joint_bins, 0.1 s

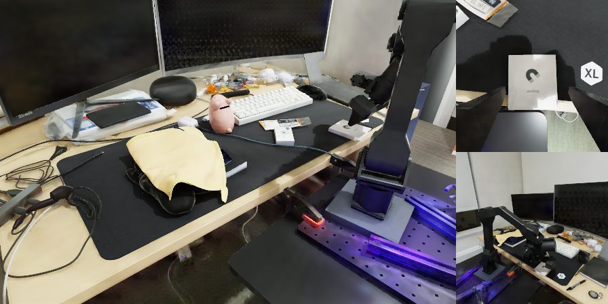R joints -76 98 62 -46 -23 -67, 300 143 50, 5 42 -91, 99 -13 -1, 86. Camera -550 -81 427, 65 55 -52, 65 -76 -1

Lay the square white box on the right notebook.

128 128 128 128 128 128 253
